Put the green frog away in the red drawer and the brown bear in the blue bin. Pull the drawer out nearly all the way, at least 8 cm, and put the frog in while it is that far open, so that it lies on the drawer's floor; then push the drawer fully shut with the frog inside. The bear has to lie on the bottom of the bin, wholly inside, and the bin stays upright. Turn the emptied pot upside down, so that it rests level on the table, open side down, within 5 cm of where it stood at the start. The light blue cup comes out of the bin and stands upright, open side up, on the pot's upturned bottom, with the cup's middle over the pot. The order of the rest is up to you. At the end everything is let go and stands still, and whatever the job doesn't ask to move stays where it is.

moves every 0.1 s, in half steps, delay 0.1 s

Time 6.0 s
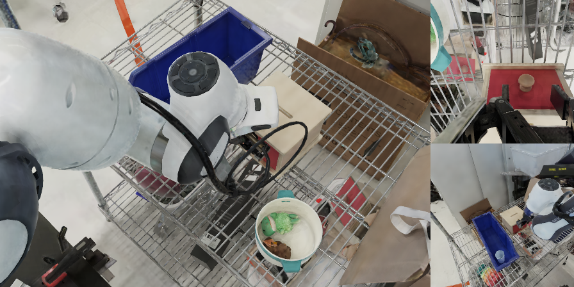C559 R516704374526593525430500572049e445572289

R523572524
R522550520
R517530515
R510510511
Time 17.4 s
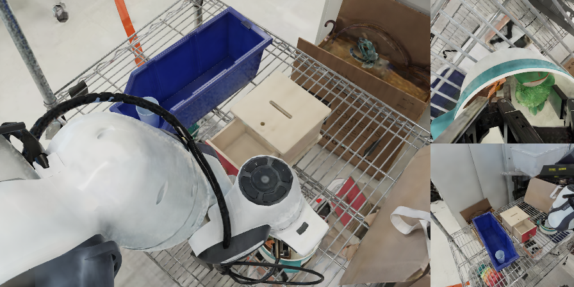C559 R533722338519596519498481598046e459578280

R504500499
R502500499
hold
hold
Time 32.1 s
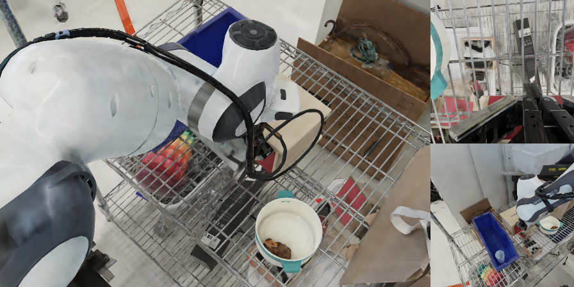C559 R514711372501600501430500572000e452582291

R514516520
R510516517
R511514515
R511514515
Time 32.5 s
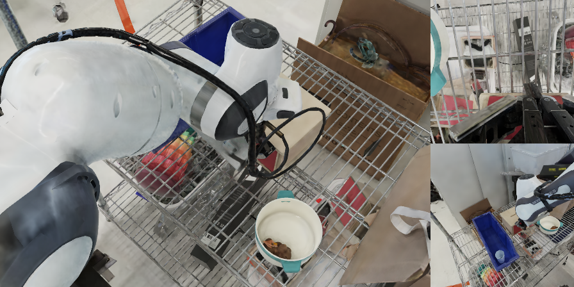C559 R515711373501600501430500572000e452583291

R510510517
R512504519
R510496517
R509490515
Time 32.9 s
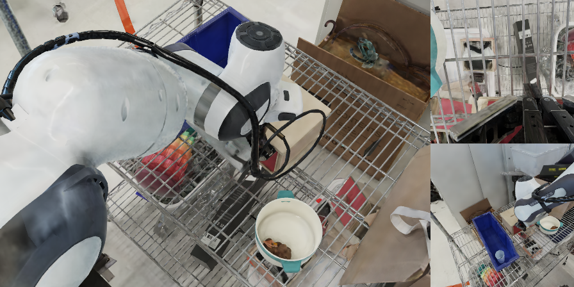C559 R515714373499600499430500571000e453586293

R504488507
R503490503
R502494500
R500496498
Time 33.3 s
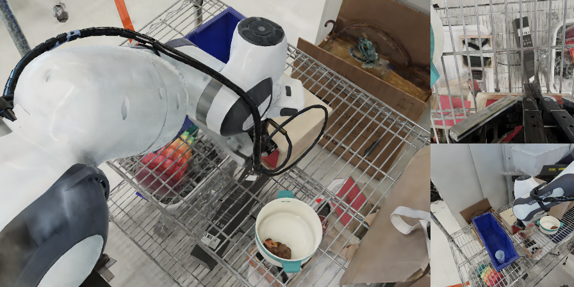C559 R516713375499600500430500571000e453587293

R499498496
R499498496
R499498496
R499498498
R499498498
R499498498
R499498498
R499498498
R499498498
R494484484498508500500
R487472470498518500500
R490462450494534499540
R492458434492546498540
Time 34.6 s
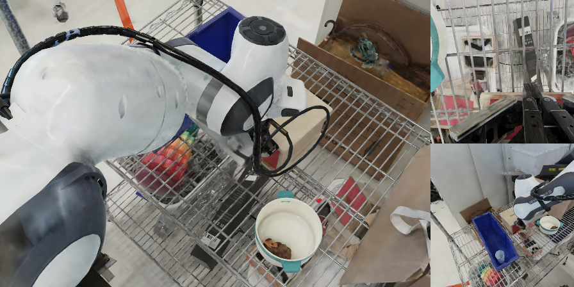C559 R517712373500600499433500574002e453585293

R501462424492552500538
R504468420492556500529
R508476420489558501521
R510480422489560501512
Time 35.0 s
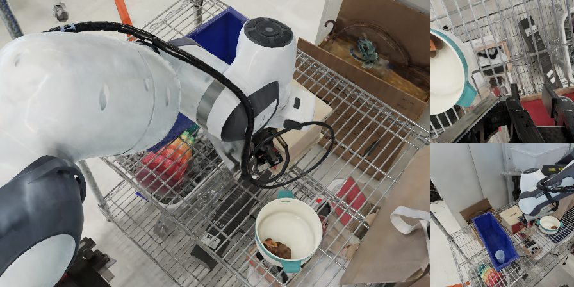C559 R520706364501600497452503588034e451579290

R511484424489560501500
R512486429489560501500
R512486429489558503500
R511486431489558503500
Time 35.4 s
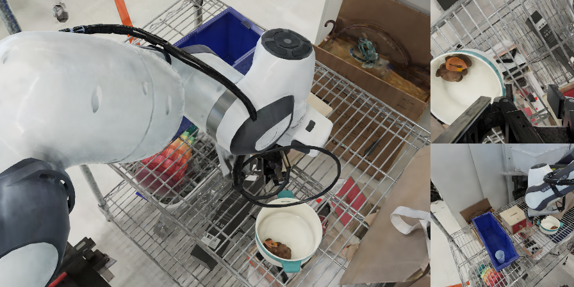C559 R525704354500600494480506598042e450576288

R513488431489558503500
R513488433487560503500
R513492433487560503500
R509494438489558503500
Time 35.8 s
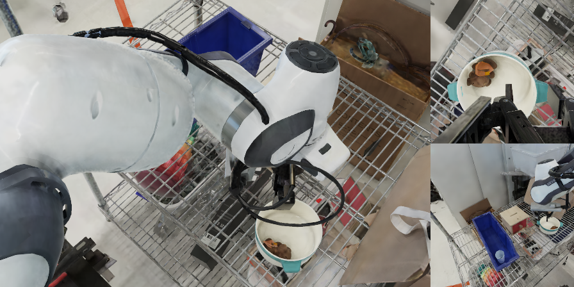C559 R529702345498600490504510599042e450574286

R503498457491542502500
R499502463491538502500
R496506466493534504500
R494508467493534504500
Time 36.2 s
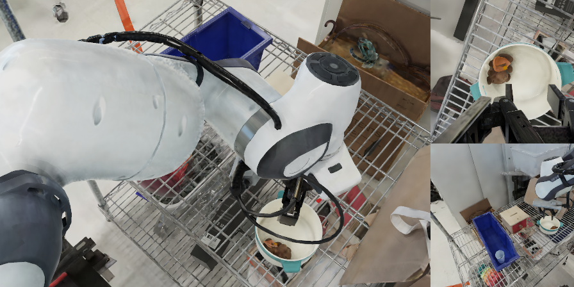C559 R533701336496599488529513595042e451574285

R495510472493528504500
R491516477493522504500
R490520483495518505500
R489526487495516505500
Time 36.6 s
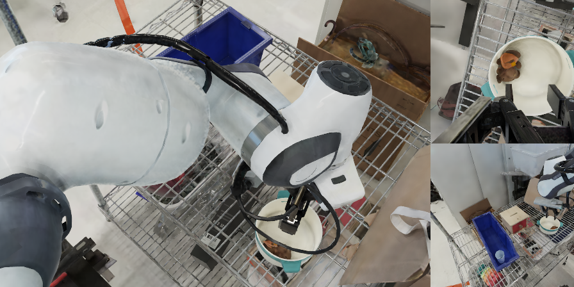C559 R535701332494599487541514590042e451574285

R491528487495516503500
R493532488495514503500
R494530490495512503500
R493528494495510503500
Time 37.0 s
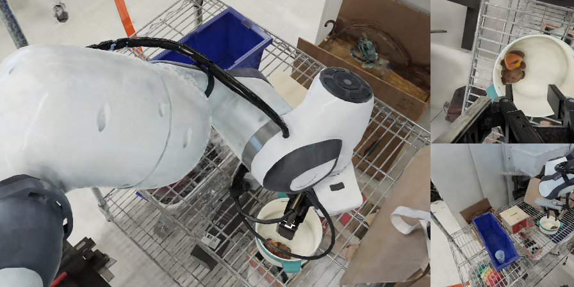C559 R534702330493599486546515587042e452574285

R494524499495506503500
R494520500497504503500
R495518503
R495518503
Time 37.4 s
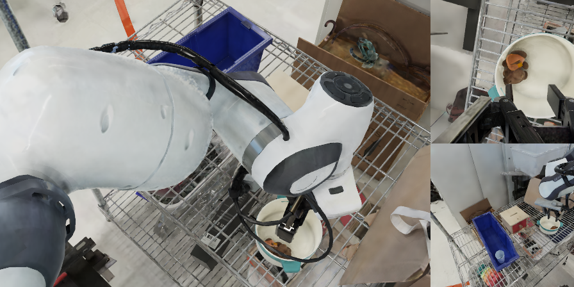C559 R534703329492599486548516586042e452575285

R495516503
R497512505
R500506508
R502500509
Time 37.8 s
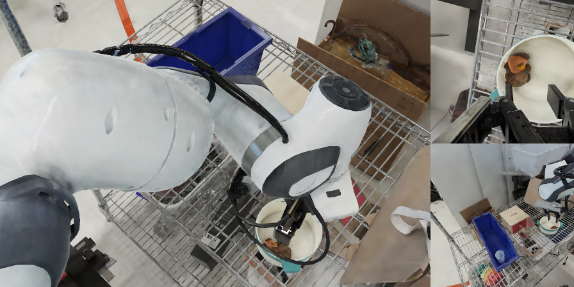C559 R533706329491598485549517586042e452576286

R503498505
R503496503
hold
hold
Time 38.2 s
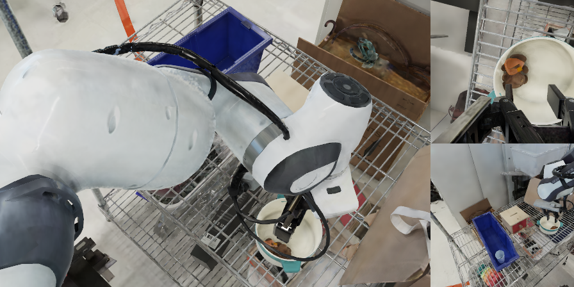C559 R533706330491598485549518586042e453576286

hold
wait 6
R496514491499498498500
R494528484499494498500
R492552482499494498500
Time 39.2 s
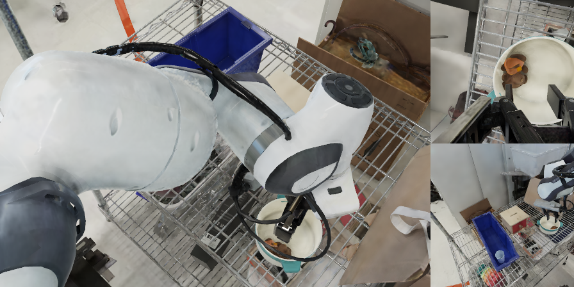C559 R533706330490598485549518585042e453577286

R492572482500494498500
R494580482
R496580484
R499556489
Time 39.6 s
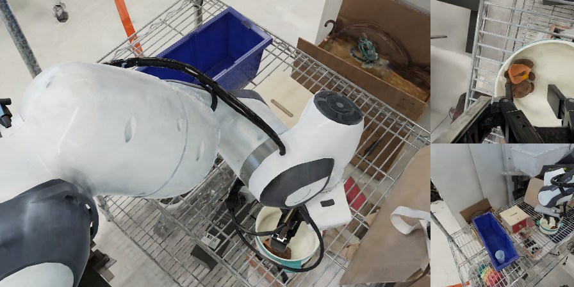C559 R532715328490598484548519586042e455580287

R501532494
R502510499
R503498503
R503496503
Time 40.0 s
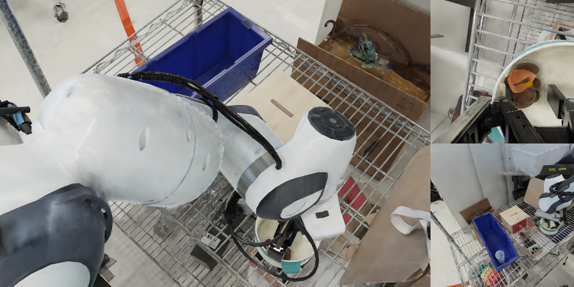C559 R531721326490598483548520586042e456584288

R503496503
R500496500
R498496500
R494496499
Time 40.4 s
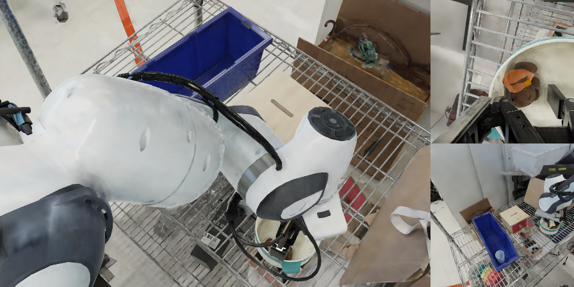C559 R533721327491598484547518587042e456584288

R499498512
R505500522
R508500525
R509500521
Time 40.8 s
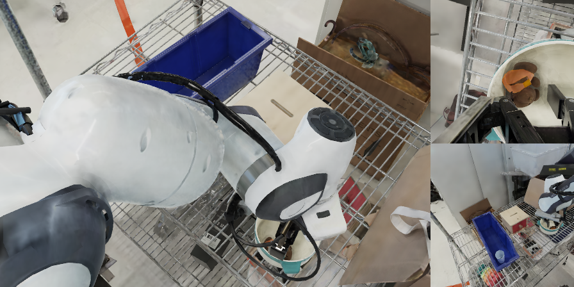C559 R532721328491599485546517587042e456584288

R511502515
R508504508
R509504506
R509504506
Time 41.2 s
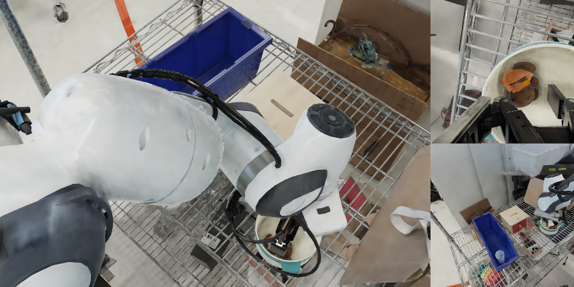C559 R533720329492599486546516587042e456584288

R509504506
R507506506
R505508503
R504508501
R502506499
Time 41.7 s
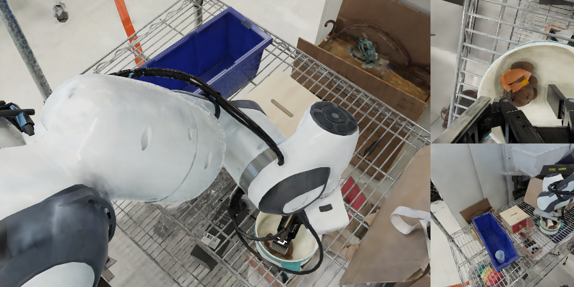C559 R533721330491599486546517587042e456585289

R502484499
R500464498
R500464498
R497468495
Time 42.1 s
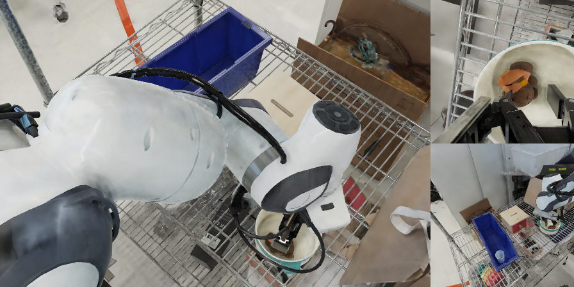C559 R534721331491598485546517587042e457586289

R493474488493502502500
R488478482486502505500
R492480483489500503510
R497484487490500499510
